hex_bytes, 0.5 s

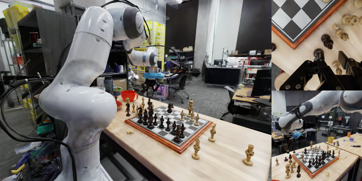R 106 275 960, -2 100 0, -100 -2 1, 33. Camera 387, 0 24 97, 100 0 0

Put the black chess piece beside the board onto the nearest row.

8047FA7F98047F080B9D1
